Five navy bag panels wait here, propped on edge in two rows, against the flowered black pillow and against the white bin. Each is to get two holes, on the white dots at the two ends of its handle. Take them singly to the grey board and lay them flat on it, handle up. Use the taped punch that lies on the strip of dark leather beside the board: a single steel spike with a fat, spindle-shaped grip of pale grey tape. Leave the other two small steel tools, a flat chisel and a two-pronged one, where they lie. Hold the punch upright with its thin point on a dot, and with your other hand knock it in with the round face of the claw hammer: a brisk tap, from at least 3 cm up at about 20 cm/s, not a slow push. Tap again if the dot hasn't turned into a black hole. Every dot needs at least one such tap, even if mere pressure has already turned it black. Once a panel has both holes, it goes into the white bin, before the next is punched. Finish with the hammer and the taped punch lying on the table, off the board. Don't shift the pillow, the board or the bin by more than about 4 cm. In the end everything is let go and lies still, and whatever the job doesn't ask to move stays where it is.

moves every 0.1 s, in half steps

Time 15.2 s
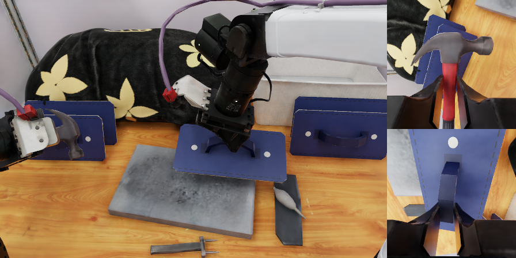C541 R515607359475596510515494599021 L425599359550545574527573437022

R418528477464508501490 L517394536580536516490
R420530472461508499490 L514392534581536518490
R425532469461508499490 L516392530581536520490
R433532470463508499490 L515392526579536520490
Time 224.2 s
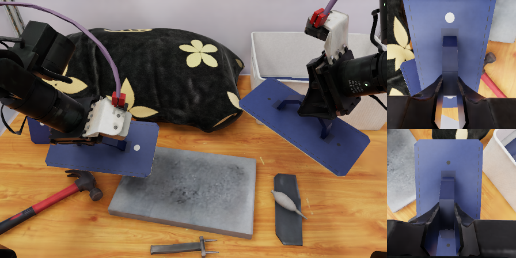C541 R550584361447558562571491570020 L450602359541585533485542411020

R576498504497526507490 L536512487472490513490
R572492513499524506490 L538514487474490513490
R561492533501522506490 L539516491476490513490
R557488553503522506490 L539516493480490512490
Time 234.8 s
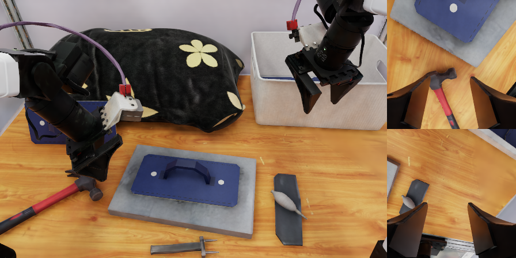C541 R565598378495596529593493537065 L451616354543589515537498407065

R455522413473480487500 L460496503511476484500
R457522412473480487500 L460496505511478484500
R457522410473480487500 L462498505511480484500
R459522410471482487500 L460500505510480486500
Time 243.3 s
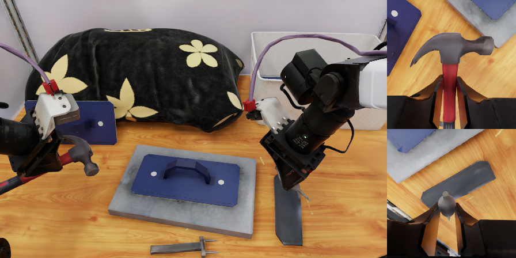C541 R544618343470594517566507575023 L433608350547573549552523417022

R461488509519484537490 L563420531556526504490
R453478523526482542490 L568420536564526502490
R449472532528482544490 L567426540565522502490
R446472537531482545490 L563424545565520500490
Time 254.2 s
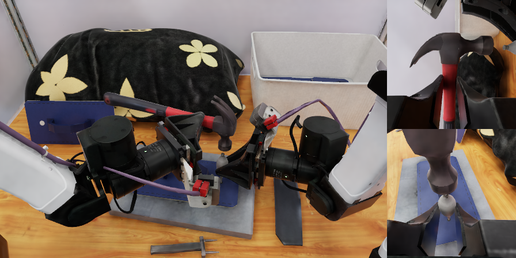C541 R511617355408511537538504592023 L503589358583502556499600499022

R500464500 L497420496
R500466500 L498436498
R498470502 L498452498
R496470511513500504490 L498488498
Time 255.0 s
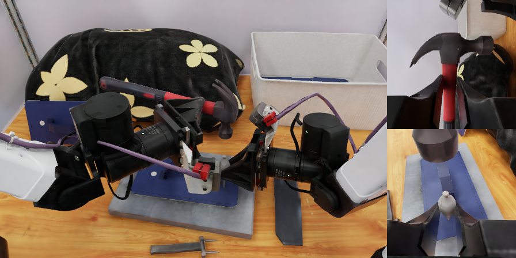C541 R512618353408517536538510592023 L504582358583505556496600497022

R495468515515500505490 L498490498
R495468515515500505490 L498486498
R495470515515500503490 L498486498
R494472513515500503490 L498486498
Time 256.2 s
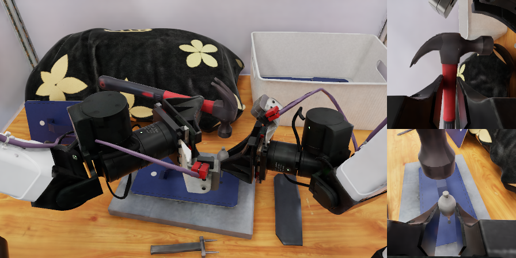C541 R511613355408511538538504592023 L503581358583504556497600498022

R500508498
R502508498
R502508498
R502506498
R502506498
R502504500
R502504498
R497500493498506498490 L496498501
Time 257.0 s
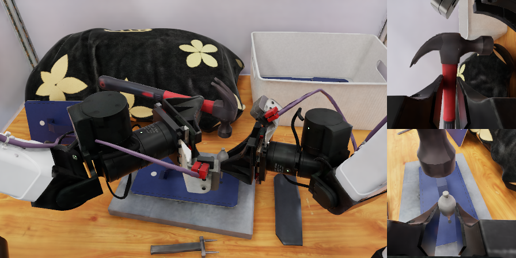C541 R511613355408512537538504592023 L503580358583504556497600498022

R492494487498510498490 L492498501
R481486473498522500490 L478496504502502498490
R475480462498534500490 L467494506502504498490
R464480468496546501490 L445496508500510500490
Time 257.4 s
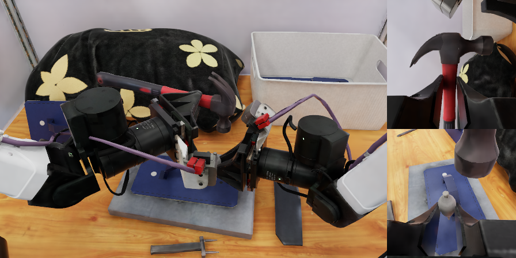C541 R505611349410511542542501591023 L501576359583500556501600500022

R459484487494558501490 L427510512499512504490
R458498516490566500490 L414534508494516509490
R458508536490572500490 L415556504490520514490
R477502551492562501490 L450572493487520519490
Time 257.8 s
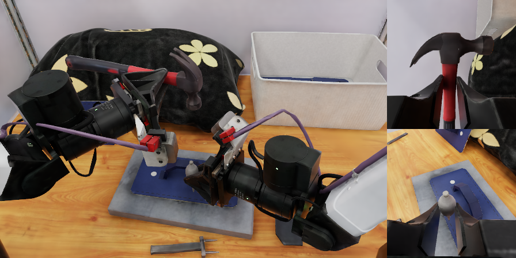C541 R495610344418513556556501583023 L488569363583492556506600505022

R473496554496562503490 L455580490483524519490
R466486547499560506490 L455582490483526517490
R447484544499564506490 L443584490483528515490
R435488534499562506490 L431584499482522513490
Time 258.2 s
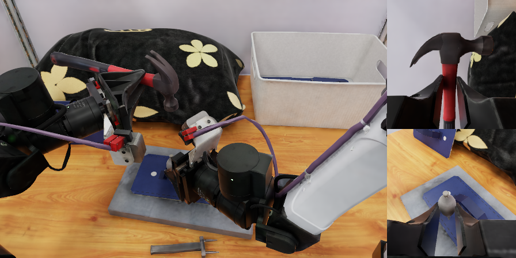C541 R484610349436513575576499565023 L475571366586494551504600506022

R452496546497560505490 L448580491482522512490
R469504551496554503490 L466578482479526510490
R488508545496542503490 L481572477481524508490
R497512539496532501490 L490564478483520507490
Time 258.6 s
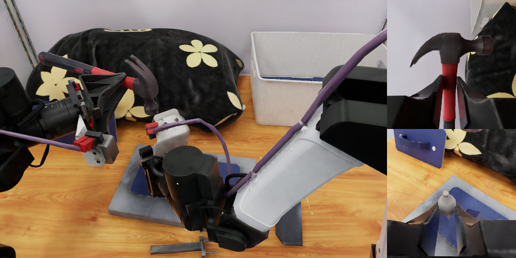C541 R476610354451512586587500549023 L468574368588496547502600505022

R500514535496522501490 L492564481483516505490
R498510531498516500490 L493566485481512506490
R495508527498512502490 L490568492479508506490
R497506527498510502490 L491572494477506506490
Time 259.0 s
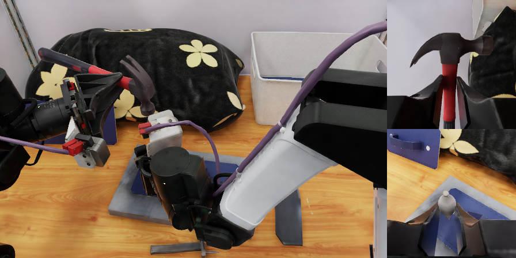C541 R474613357457513590590499543023 L467573366591494542502600509022

R499502527498510502490 L493574495475504507490
R499500527499508504490 L493576497474504505490
R498500525499508504490 L492576499472504505490
R497502525498508502490 L490578500472502505490
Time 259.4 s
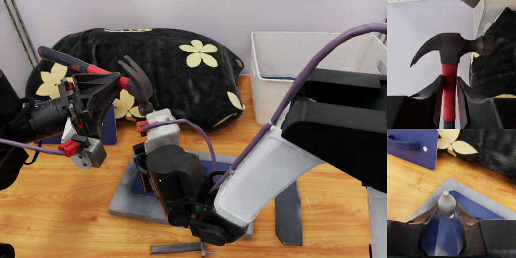C541 R474614359459513590591499542023 L466573366591494541502600510022

R498500521499506504490 L492576499472502505490
R499496516499506504490 L496576499472502505490
R502496512499506504490 L498576498472502505490
R502496512499504504490 L496578499471500505490
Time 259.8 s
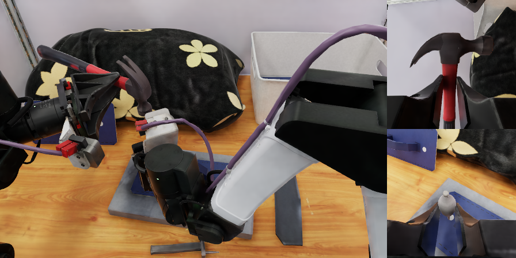C541 R473614361460513591591499541023 L466573366592494540502599510022

R502496512499504504490 L494578501471500505490
R502496512499504504490 L496572501472500505490
R502496510 L498552500478500504490
R501498506 L500528498486500503490
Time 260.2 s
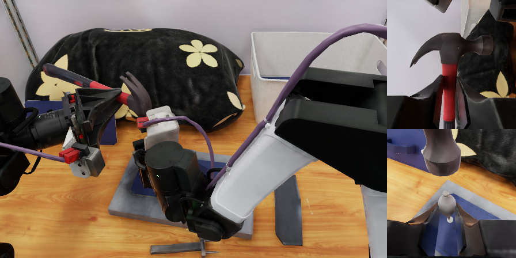C541 R473613362460512591592501540023 L465582366591501541500600499022

L502508498
hold
L502492498
L500490498
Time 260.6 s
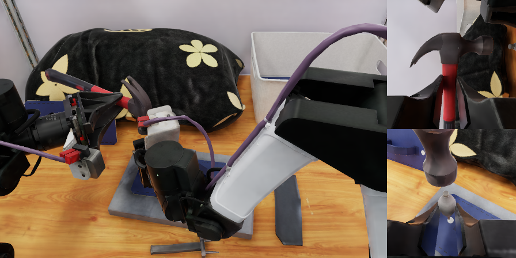C541 R473613362461512591592502539023 L465583366591502540499600496022

L500490498
L500490500
L500492500
L500494500
L500494500
R500504500 L500496502
R498506502 L501496504
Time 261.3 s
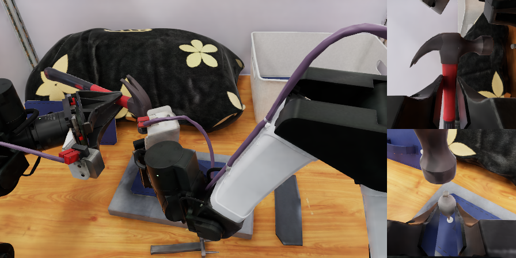C541 R474614362461513591592501539023 L465583365591502541499600497022

R499512504 L501498506
R499514506 L501498506
R497508505 L499498506
R494504503 L499498508
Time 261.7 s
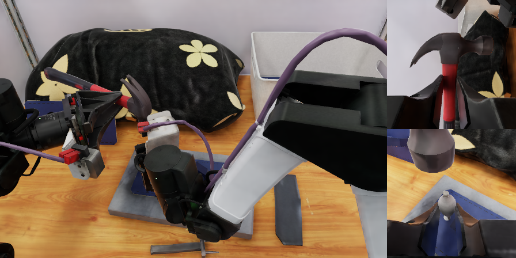C541 R474618363462515591592499538023 L465583365591502541499600497022

R492500501503500506490 L500498510
R494502501503498506490 L500500510
R496504501 L500498510
R498506498 L500496510
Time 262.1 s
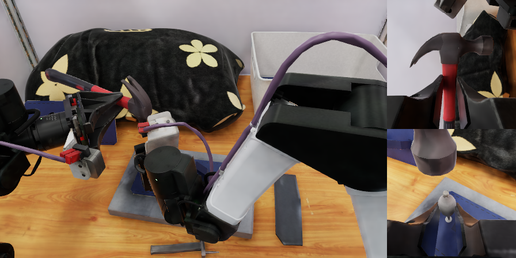C541 R474618363462513592592500538023 L465583366591502540499600496022

R498506498 L499494508
R499506496 L499492508
R499506496 L499492506
R499506496 L499492506
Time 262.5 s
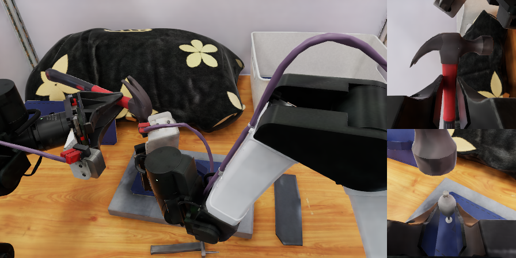C541 R473618363462512592592501538023 L465584366591502541499600496022

R499506496 L499492506
R499506496 L499492506
R499506496 L501492504
R501506496 L500490502
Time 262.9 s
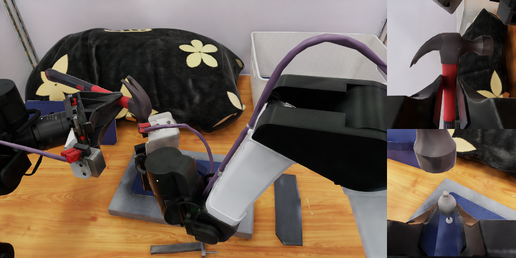C541 R473618364462512592592502538023 L465584367591502541499600496022

R501506496 L502490502
R502506498 L502492500
R502506498
R504506497
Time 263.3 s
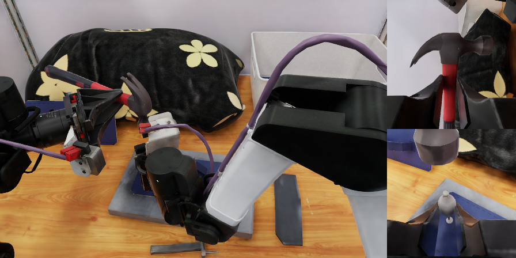C541 R473618363462512592592502538023 L465582367591501541500600498022

R504506497
R504506497
R502506500
R502506500
R502506500
R502506500
R502506500
R502506500
R502506500
R502504500
R502504500
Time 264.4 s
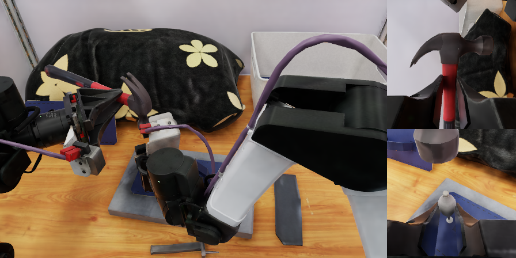C541 R473618363461511591592502539023 L465582367591501541500600498022

R502504500
R502504500 L498504500
R502504500 L498504500
R502504500 L500522500
R502504500 L504542499
R502504500 L504570499
R502504500 L501600496
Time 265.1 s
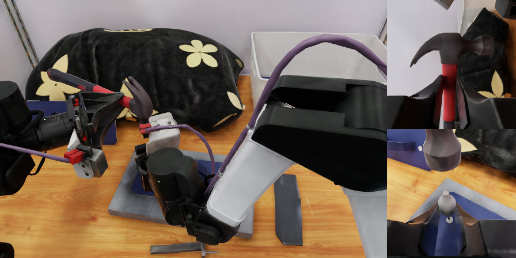C541 R473618363461511591592502539023 L465588368591502541499600496022

R502504498 L497608494
R502504500 L496536491506498499490
L498470488512500498490
L495456485
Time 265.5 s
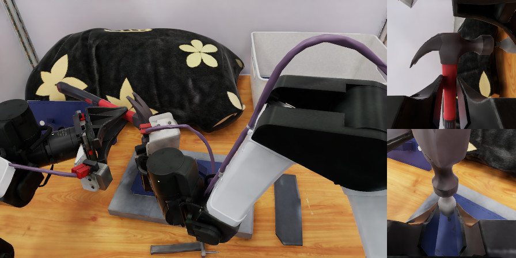C541 R473618363461511591592502539023 L465592368592500540500600499022

R500504498 L496462489
R500486498 L498456498492498501490
R500468498 L499450506486498503490
R500468498 L499460506488498502490
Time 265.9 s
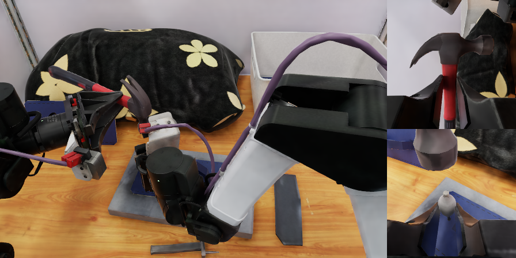C541 R474618363461513591592500539023 L465581367592498540501600503022

R500470498 L499480504490498502490
R496470501 L499518506486498503490
R494468503503502507490 L499538506482498503490
R494468503503502507490 L499528506488498502490
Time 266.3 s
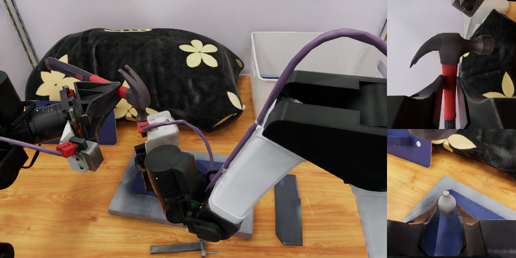C541 R474618363461515591592498539023 L465578367592499540500600501022

R494468503503502507490 L499520506492498501490
R494470503503502507490 L499516506494498501490
R493470503504502509490 L499512504
R493470503504502511490 L498506502
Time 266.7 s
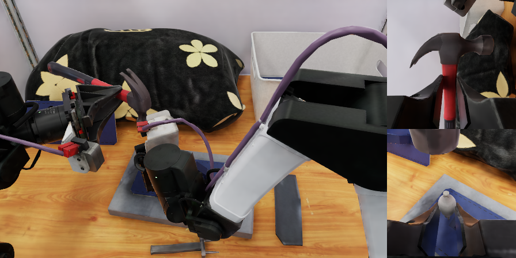C541 R475618363462516591592497539023 L465580367592501540500600497022

R491470504504502511490
R491470506504502511490
R491472506504502511490
R493474503504500511490
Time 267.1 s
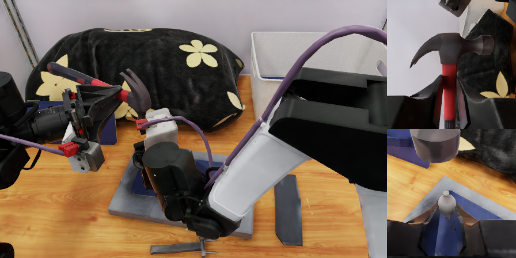C541 R474617363462516591592498539023 L465581367592501540500600497022

R494482501504500509490
R496486501503500507490
R498490500501500506490
R498494500
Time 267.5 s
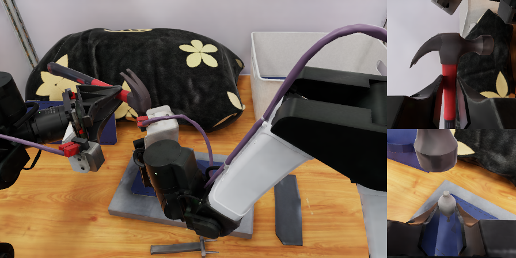C541 R474615363462513591592500538023 L465581367592501540500600497022

R500498500
hold
hold
hold
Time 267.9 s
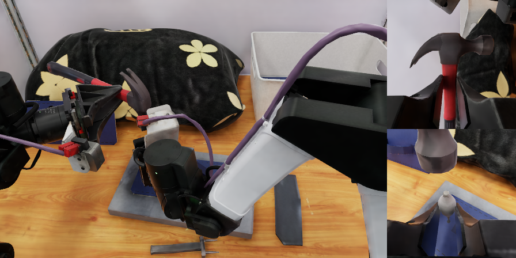C541 R474614363462513592592500538023 L465580367592501540500600498022

hold
hold
hold
hold
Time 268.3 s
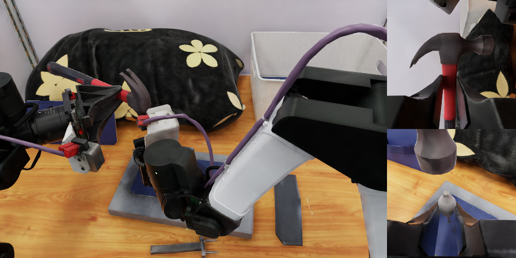C541 R474614363462513592592501538023 L465581367592501540500600498022

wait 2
R501498494 L490498502
R502494489 L482496503
R508484478497498496490 L460494505
R514478467495498495490 L444490506498500500490
R520476454492498489490 L441492501490498500490
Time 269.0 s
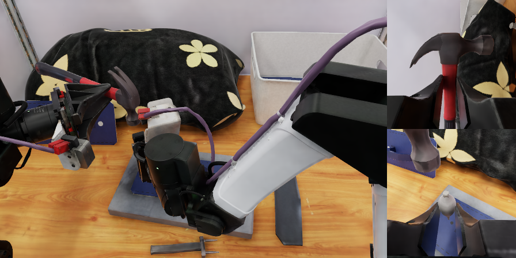C541 R473608361460511591592504540023 L457581370589501545500600497022

R527482446489500486490 L452494493482498499490
R537498448484500479490 L470500479471496497490
R546514453481500473490 L479504475462492495490
R560534464473498466490 L481510477454486494490
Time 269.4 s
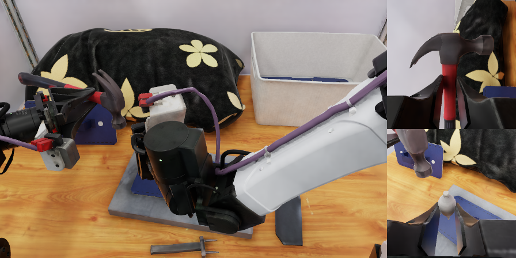C541 R476598354458514590591506541023 L452582367587505549501599487022

R568548471469498463490 L478516482446480494490
R577564477464494458490 L471522487442476495490
R580576481459490455490 L469526487438472493490
R587582488455490454490 L469530485438472493490
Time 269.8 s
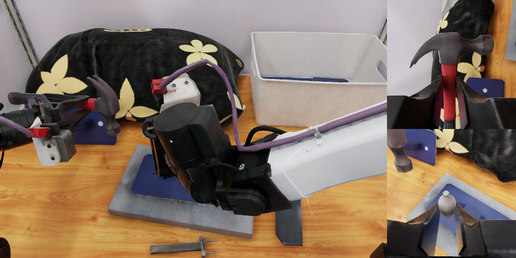C541 R484598352459529586590503543023 L448585365581516556505594466022

R587582486453488454490 L470530481438472493490
R584578480451486454490 L471526477440472493490
R577566477452484458490 L471522475442472493490
R575556476452484460490 L473518473444472492490
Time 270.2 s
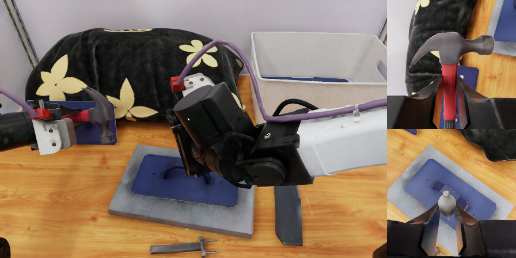C541 R496604352462552577589497546023 L444591363573531561512582444022

R573548476453484464490 L473516473444472492490
R574546474453484464490 L474514470446472492490
R576546474454484462490 L476512470445472490490
R578544473454482462490 L476516470443470490490
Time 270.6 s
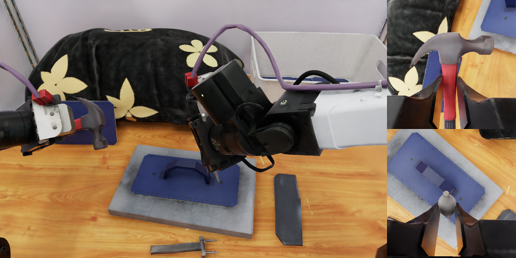C541 R506608351467569564587496549023 L439595361564545562522567429022

R578542471454480462490 L476518470443470488490
R580540471453480464490 L478516468443470488490
R580540471453480464490 L480514467445472488490
R580542469450480462490 L479514465445472488490
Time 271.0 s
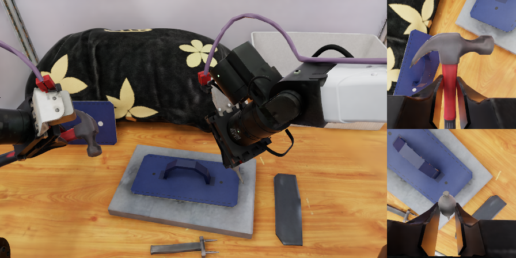C541 R517609351473582550584495553023 L435599358556559558534547419022

R579546467448480461490 L479512465445472488490
R581550465446480461490 L481518465447472489490
R582548462446480461490 L486522466449474489490
R582550462447480465490 L490536469455476488490
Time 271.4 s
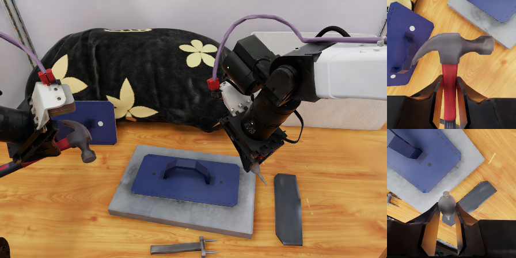C541 R527612350483593533581494558023 L431604356549571550545528415022

R578550461449480467490 L491546473459478489490
R574558460451480468490 L494554477463480489490
R567564457452482470490 L496564478465482488490
R563568458454482474490 L498576478467484488490
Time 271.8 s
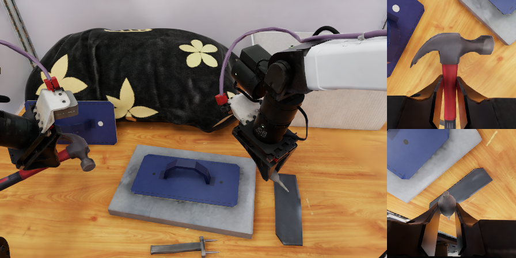C541 R536618349493598517578495563023 L429612355546577544553516417022

R561570458457484476490 L498580478467484488490
R557574459459486477490 L498574480472484489490
R554580453459488479490 L501566484473486489490
R544568453464490482490 L503542485480488490490
